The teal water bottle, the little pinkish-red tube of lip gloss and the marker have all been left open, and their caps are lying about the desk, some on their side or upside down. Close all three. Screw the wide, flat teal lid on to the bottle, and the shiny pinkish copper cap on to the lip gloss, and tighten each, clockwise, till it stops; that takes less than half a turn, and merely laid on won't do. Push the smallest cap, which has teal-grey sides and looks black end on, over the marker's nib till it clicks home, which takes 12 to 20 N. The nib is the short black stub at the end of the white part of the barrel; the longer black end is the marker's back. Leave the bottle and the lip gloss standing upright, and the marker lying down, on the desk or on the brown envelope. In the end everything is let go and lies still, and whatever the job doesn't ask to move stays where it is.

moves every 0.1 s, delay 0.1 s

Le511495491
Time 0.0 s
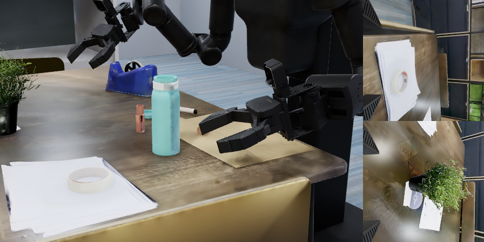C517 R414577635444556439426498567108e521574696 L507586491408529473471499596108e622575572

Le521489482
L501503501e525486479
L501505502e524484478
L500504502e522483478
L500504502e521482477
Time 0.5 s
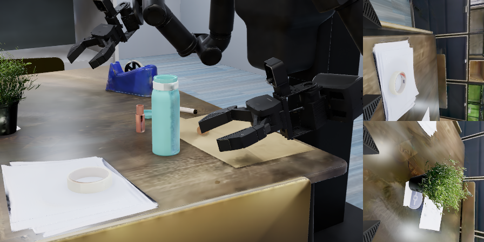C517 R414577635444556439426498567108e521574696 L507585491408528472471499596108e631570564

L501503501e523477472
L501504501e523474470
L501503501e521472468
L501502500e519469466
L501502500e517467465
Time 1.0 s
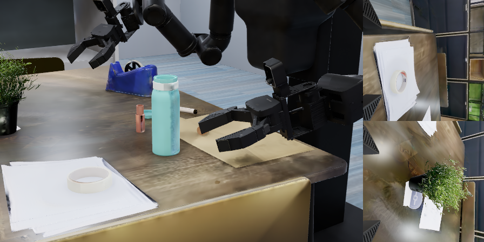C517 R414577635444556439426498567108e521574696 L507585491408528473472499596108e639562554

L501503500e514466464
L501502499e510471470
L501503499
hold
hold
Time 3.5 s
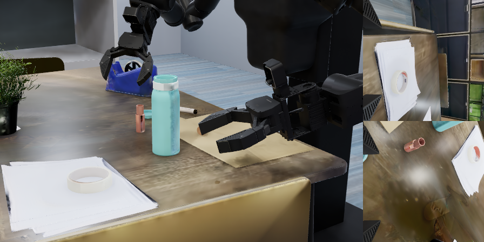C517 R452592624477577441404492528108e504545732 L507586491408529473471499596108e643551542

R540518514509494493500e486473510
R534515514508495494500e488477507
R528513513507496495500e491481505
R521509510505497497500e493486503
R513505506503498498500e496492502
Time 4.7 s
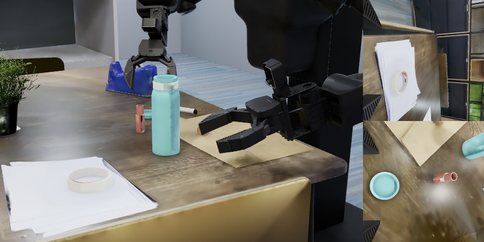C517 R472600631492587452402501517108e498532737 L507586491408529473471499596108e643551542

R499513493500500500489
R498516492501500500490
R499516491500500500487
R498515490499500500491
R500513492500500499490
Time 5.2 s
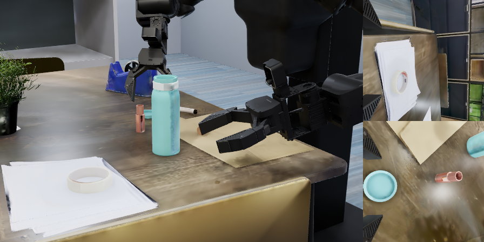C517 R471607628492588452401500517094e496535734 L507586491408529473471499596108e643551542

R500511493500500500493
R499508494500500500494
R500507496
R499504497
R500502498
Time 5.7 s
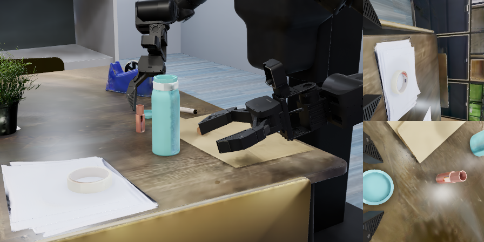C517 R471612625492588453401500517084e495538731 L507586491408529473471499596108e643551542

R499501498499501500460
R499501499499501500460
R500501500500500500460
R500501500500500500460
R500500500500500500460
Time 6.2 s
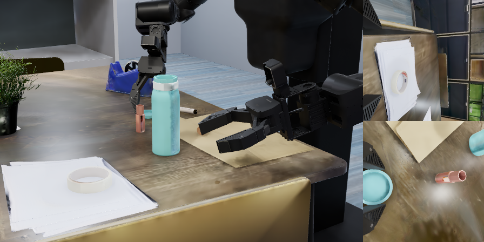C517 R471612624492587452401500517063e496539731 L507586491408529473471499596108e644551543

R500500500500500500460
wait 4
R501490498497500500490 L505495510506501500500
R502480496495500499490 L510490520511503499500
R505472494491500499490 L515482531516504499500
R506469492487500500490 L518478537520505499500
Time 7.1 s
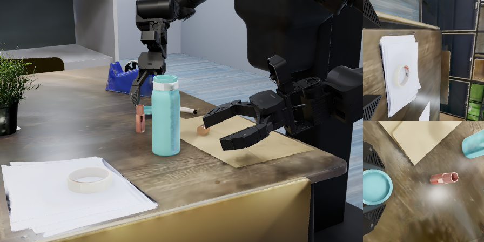C517 R472607623492584447402502518062e497536734 L510584497408533479473487595108e647548544

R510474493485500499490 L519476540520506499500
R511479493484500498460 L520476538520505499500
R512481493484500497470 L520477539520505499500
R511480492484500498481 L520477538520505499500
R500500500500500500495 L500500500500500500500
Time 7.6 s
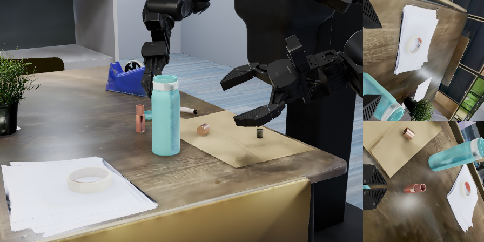C517 R475593617494565425401509515003e510532743 L519573518408538502481450584108e656539549

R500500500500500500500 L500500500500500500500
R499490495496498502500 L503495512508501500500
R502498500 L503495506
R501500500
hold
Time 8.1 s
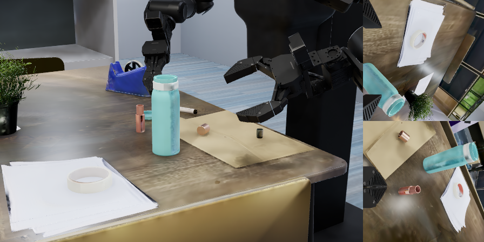C517 R476592617494563423401509514000e513532744 L520572520408538504481446582108e658538551

hold
R500501501502500500540 L502495510505502500500
R500502503504500500540 L504491520510503500500
R499503505505500501540 L506487530515504499500
R498504506507500501540 L507485536518505499500
R498504507508500501540 L505486537519505499500
R497503506507499501540 L502489537520505498500
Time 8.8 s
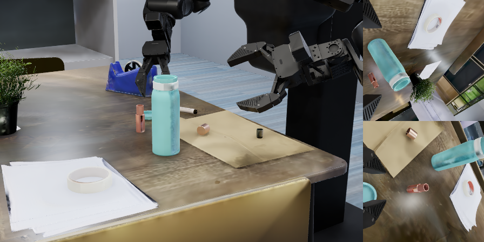C517 R475594620494571429402508516056e509531743 L522566534409536520486426566108e659535551

R498504506507500501540 L495493538520505498500
R497505506508500501532 L490496538519505499500
R498504506508499501519e478491493 L484500539520505499500
R496504506508499501508 L480502538521505499500
R497505507508500501500 L478504537521506498495
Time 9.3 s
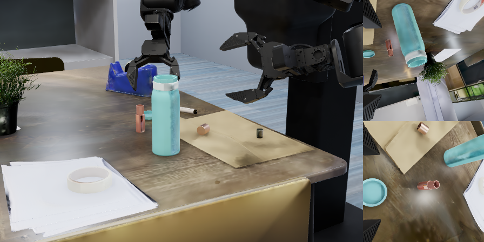C517 R475597623493580440402504517107e501529740 L518563553412526540488407536108e656534544

R496505507507500501500 L477505536520506498495
R497504506506500501500 L476505536520505499495
R496503506506500501500 L477505537521505499500
R498502503505500501500 L477505536520505498500
R497501502503500501500 L477504535519505498500
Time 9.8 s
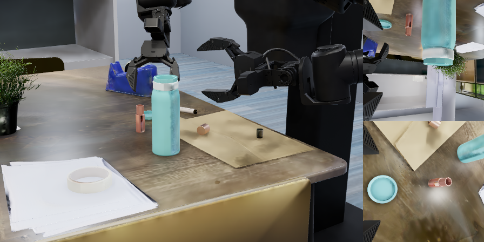C517 R474600627492586450402501518108e493526737 L506565572417510555488401500102e643540532

L479503531517505499500
L482503527515504500500
L486502519511502500500
L490502514508502499500
L494501507504501500500
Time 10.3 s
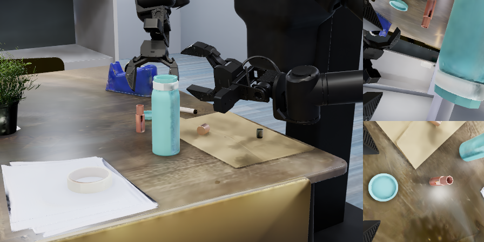C517 R473600627492587451402500518108e492526735 L497566585421496561486404474102e632555535

L498501502
hold
hold
hold
R499504498
R499509496
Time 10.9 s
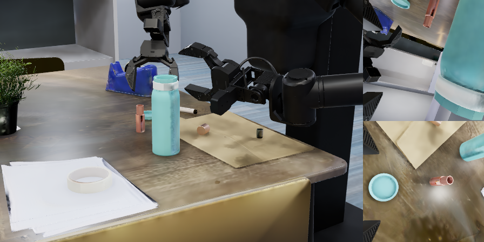C517 R473600627492587452402500518108e492527735 L496566586421494561486405472102e631557536

R499513493500500500489
R499515491500500500489
R499515491500500500484
R499515491499500500489
R499513492499500500489
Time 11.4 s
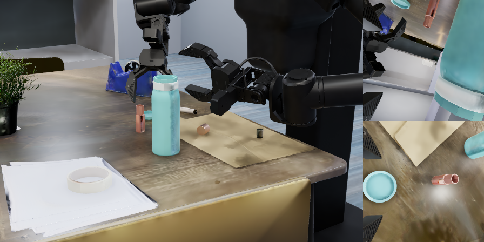C517 R472607625491588452402500517094e491533732 L496566586421494561486405472102e631557536

R500511493500500500493
R500508494500500500494
R500506495
R500504496
R500502497
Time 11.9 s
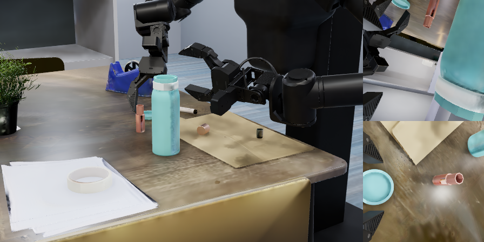C517 R472612622492588453402500517084e492537729 L496566586421494561486405472102e631557536

R500500498499500500460
R499500499499500500460
R499500500500500500460
R499501500500500500460
R500500500500500500460
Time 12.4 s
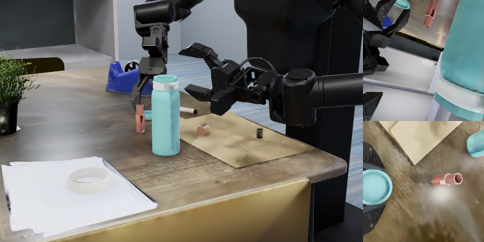C517 R472612622492587452401500517062e492538729 L496566586421494561486405472102e631557536

R500500500500500500460
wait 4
R501494499499500500490
R501489498498500500490
R501482497495500500490
R502477496492500500490
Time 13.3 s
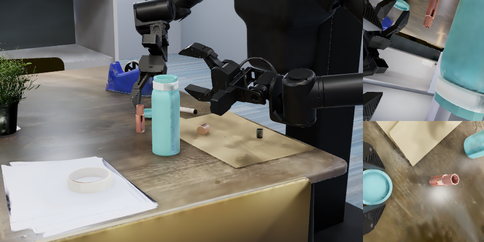C517 R472609621492586450402501517062e492536731 L496566586421494561486405472102e631557536

R505476495488500499490
R508476494486500498490
R510479496485499498490
R511478494483499498490
R511479494483501498490
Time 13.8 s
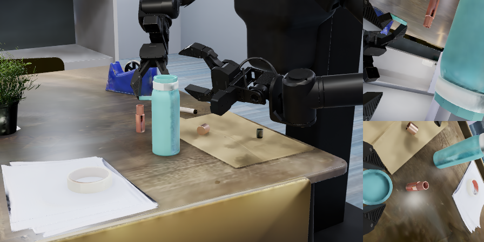C517 R474596616494570429401507515062e499525740 L496566586421494561486405472102e631557536

R510478492483501498490
R509476490482500497490
R508477490482501497490
R507479489482501498490
R510480487482500498490
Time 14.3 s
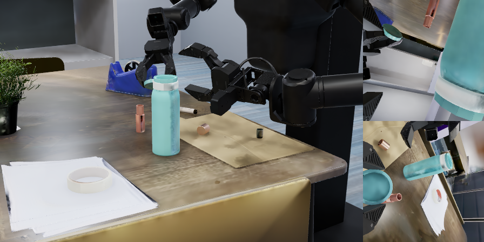C517 R479583610496543410402515512062e517531745 L496566586421494561486405472102e631557536

R509481485482501498490
R509480483481501498490
R510480481481500498490
R509481481481500498490
R509481481482500498490
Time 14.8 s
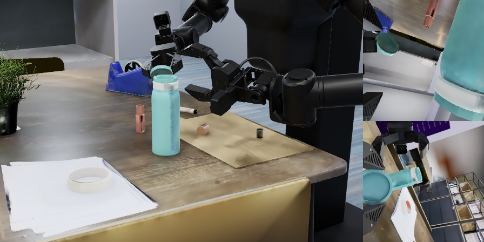C517 R484572602497511401402521506062e527542741 L496566586421494561486405472102e631557536

R509481481482500498490
R507482482484500499490
R506486485486500499490
R505488489489500499490
R503492491493501499490
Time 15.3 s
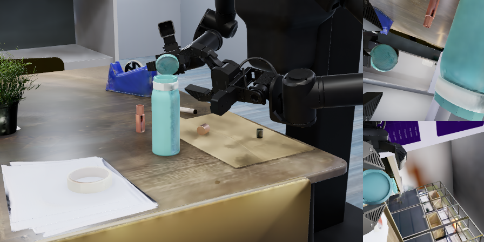C517 R488564594497484401403525499062e535556730 L496566586421494561486405472102e631557536

R501495495496500500490
R501497498
R499498500
R500498500
R500498500
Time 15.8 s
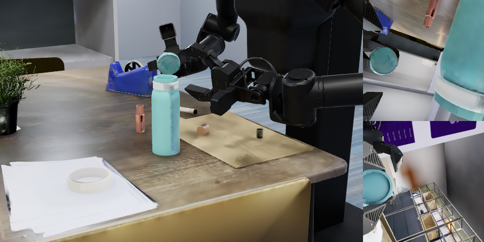C517 R489563593497479402403525498062e536558727 L496566586421494561486405472102e630557536

R500498500
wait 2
L492499506501500499492
L485499511501500499492
L482498514501500500487
L482499514501500500491
L485499512501500500491
L489499509501500500495
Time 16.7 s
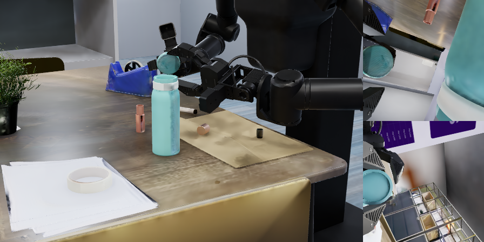C517 R489563593497479402403525498062e536558727 L489566592421494561485406471089e625563540

L493500505
L495500503
L497500501500499500460
L499500501500499500460
L500500501500500500460
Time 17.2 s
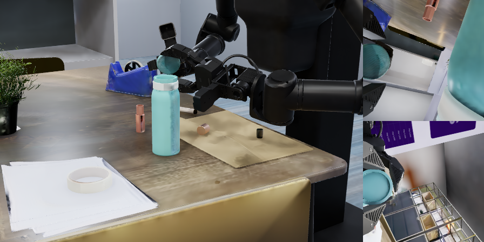C517 R489563593497479402403525498062e536558727 L486566594421493560485406470071e622566542

L500500501500500500460
L500500501500500500460
L501500501500500500460
hold
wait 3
R500500500500500500529
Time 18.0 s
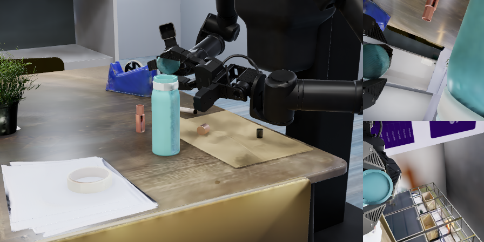C517 R489563593497479402403525498062e536558727 L486566594420493560485406470063e622566542

R500500500500500500529
R500500500500500500525
R499501500500501500511
hold
hold
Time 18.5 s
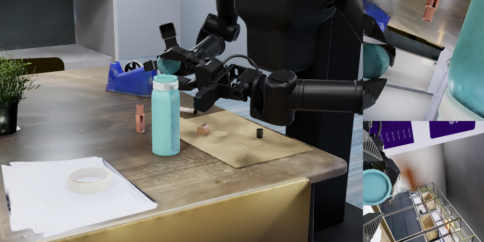C517 R489562592497478402403525498090e537558727 L486566594420494560485406470063e622565542

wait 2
R500501504 L499495496494500499490
R500501507 L499491491488500499490
R501502512501499500506 L499484485482500500490
R501502515501499500506 L499482482477500499490
R501502515500500500509 L498479481476500500490
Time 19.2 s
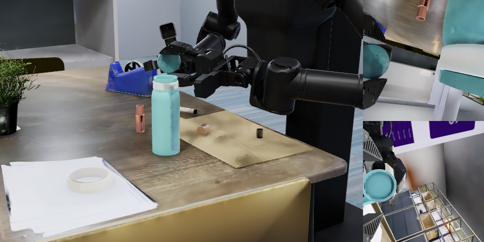C517 R489563596497479402403525498092e537557729 L486563591421508561482402490063e622562537

R502502515500500500507 L498478481476500500490
R502503515500500500508 L498479481476500500490
R501503515501500500505 L498478481476500500490
R501503513501500499506 L498481480476499500490
R501502512 L498482480476500500490
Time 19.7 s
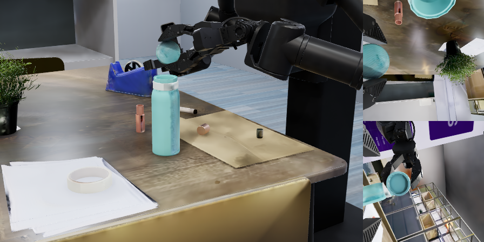C517 R489563603497479402403525498103e539552733 L486555582422536551478408532063e618553525

R501501508 L498486479476500500490
R501501506 L498488478476500500490
R501501504 L499494478476500499490
R500501502 L499496477476500499490
L499499476476501499490
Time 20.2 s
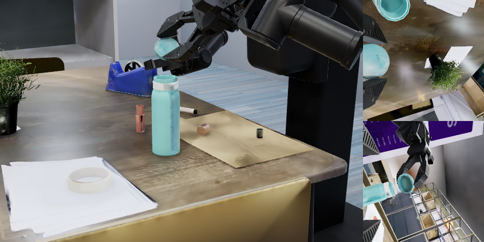C517 R490563606497478402403525498107e540550735 L486551570424557530476431568063e611545517

L498501475476501499490
L497503473476500499490
L498504474477499499490
L498506476477499499490
L498508479478500498490
